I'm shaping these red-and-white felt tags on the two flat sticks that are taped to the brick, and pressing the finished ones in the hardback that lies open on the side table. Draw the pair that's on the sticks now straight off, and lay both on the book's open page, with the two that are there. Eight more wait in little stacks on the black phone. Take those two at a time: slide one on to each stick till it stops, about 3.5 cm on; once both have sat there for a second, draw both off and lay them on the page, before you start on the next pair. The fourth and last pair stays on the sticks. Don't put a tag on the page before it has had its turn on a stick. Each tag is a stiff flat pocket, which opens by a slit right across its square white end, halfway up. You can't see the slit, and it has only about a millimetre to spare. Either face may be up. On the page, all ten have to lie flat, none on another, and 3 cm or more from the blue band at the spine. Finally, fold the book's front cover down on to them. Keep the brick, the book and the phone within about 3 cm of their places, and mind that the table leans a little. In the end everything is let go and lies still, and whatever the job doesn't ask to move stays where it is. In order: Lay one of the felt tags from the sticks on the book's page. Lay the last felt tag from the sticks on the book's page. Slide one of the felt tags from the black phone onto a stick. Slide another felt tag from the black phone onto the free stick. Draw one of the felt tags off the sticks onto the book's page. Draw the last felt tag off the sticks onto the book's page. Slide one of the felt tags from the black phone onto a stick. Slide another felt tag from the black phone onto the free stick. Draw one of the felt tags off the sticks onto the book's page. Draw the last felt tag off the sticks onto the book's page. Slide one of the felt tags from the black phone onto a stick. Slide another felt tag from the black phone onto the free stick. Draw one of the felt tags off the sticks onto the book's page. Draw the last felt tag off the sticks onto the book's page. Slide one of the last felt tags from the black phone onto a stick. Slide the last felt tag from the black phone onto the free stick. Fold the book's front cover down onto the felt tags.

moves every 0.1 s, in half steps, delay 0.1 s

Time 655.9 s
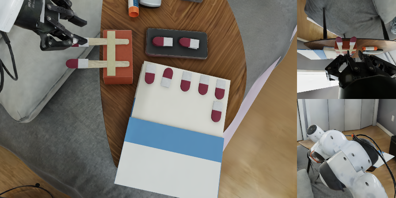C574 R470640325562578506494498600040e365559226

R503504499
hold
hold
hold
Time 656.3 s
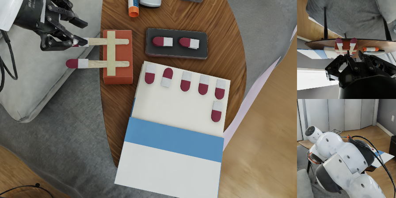C574 R470641325563577503495500600040e363561229

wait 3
R496500499
R496500499
R496500499
R496512499
R494522498
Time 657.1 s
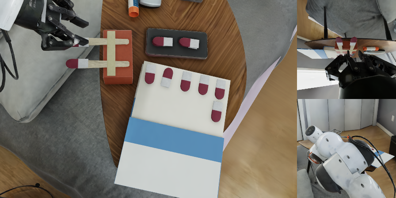C574 R471640325564577503495500600040e363561229

R494530498
R495536497
R498536496
R501536498
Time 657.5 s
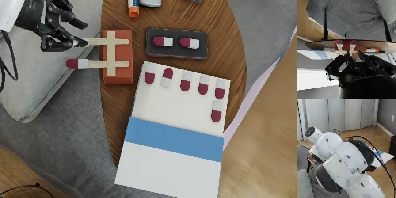C574 R470643325563578503495501600040e364561229

R503534499
R503532502
R505530503
R505524503
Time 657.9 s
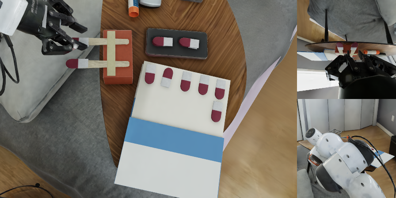C574 R469646325562579502494501600040e364561229

R507520504505502496500
R508516503505502496500
R508516503505502496500
R508516503505502496500
R507516504505502496500
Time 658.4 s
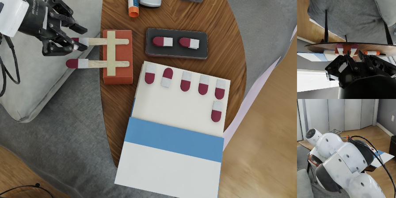C574 R469646325562579503494501600040e364561230

R506514502
R504510501
R502504501
hold
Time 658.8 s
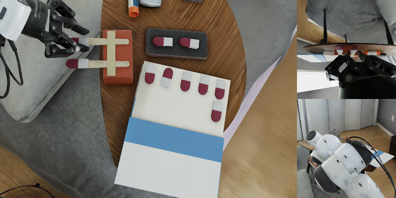C574 R470648325563578503495499600040e363562231

hold
R500496500
R500496500
R500496500
R500496500
R500496500
R500496500
R500496500
R500496500500500500460
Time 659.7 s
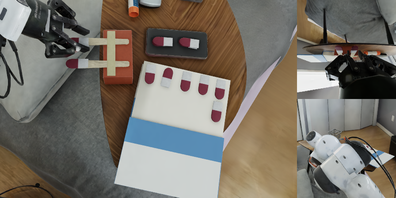C574 R470649325563577503496499600040e363562231

R500496500499500502460
R499496502499500502464
R499498502499500502474
R498498499499500502475
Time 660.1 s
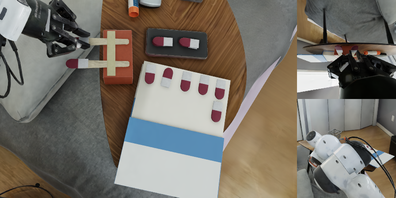C574 R470648325563578504496499600025e363562231

R498500499499500502475
R498500499499500502475
hold
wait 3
R487498498
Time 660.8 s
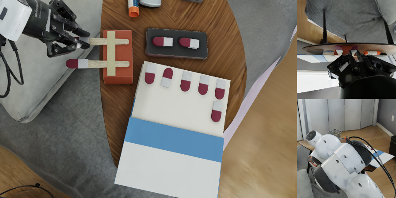C574 R470648325563578504496499600025e363562231

R475498498
R465496499
R459496497
R456496495
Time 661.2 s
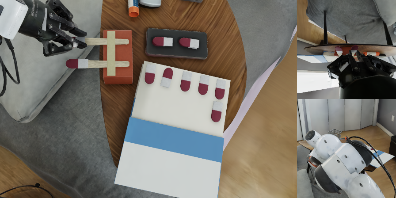C574 R467648325562579503495500600025e363562230

R456496495
R455494492
R455492492502500497490
R465478491505488496490
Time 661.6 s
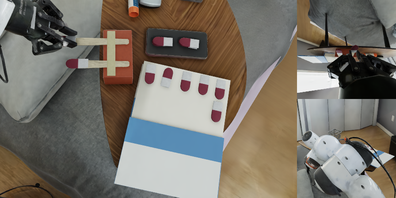C574 R462648326561579503495500600025e361561228

R476466489505476496490
R495462482506462499490
R508466481506452502490
R525486476507444504490
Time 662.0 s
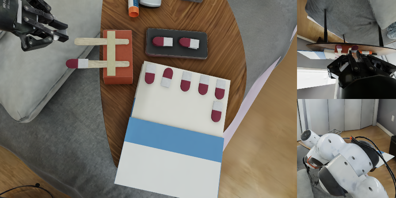C574 R460640326564576509485500599025e361557221

R536508471506440506490
R543526471505438508490
R547534471505438508490
R551530476506436506490
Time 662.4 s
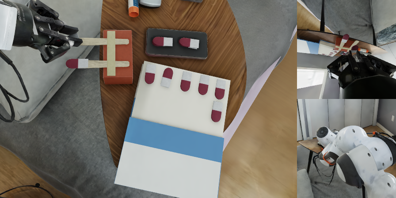C574 R469636320559577526460499592025e372552209

R551524481508438503490
R534516491508454503490
R529508495508462498490
R521496501508470495490
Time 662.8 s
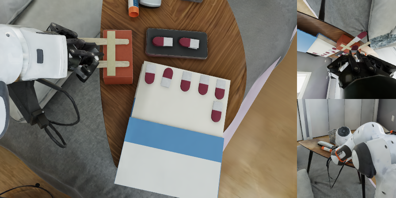C574 R478641315546579540438497578025e385550203

R529488500509470494490
R532484495508472491490
R529482495508480491490
R542480491508480488490
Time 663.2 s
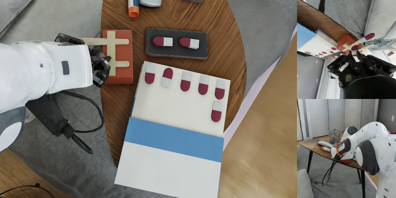C574 R481643313537580548427494568025e389551202

R542476494509482489490
R564474487509474489490
R564474489508476491490
R580476480508470491490
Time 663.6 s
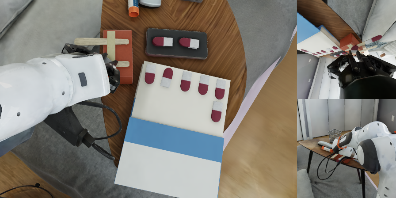C574 R485644311532578553419493558025e391551201

R593478475507468493490
R592478476507468493490
R599478474507470493490
R600480475509470494490
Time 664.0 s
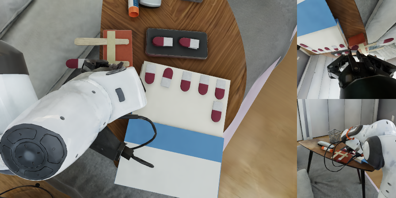C574 R495644306523578559410493544025e399553199

R600482475509470494490
R582482484506478494490
R576490485504482493490
R567498489503484492490
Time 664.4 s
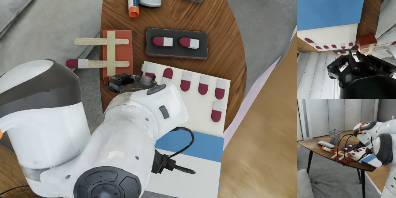C574 R508644301512575565405491529025e411557193

R563502488500486493490
R559502486498488492490
R552500486498492492490
R542502491497496493490
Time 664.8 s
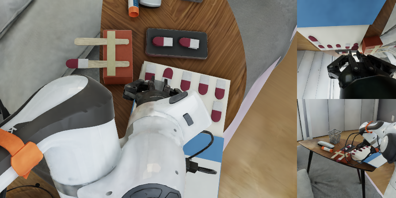C574 R513645299508574567403491522025e418560190

R532506492497498493490
R525508495495500492490
R523510494495500492490
R523510494494502491490
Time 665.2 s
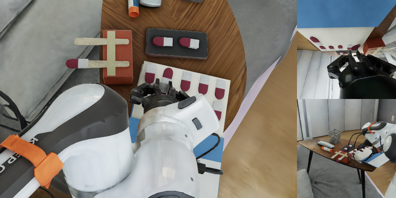C574 R515647299506573568402490519025e421562188

R526510493494502491490
R526504493494504491490
R528500494495504490490
R528496494495504490490
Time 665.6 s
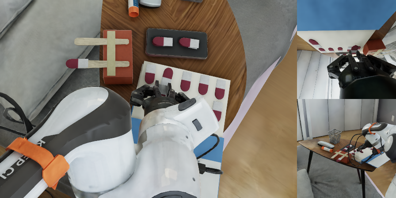C574 R514650298505573568402489518025e423563188

R527494496495504490490
R527492496495504490490
R525492495495504490490
R522492495497506491490
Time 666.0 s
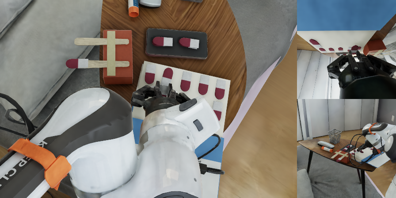C574 R516650298506574567402491518025e423564188

R514496500496506495490
R506498502497504498490
hold
hold
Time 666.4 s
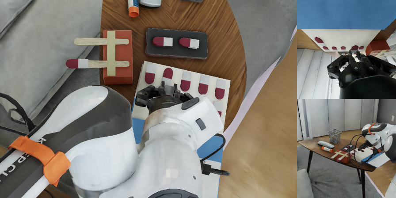C574 R518649298509574567402494519025e423564188

R499498497
R499498494
R499500494
R498500496
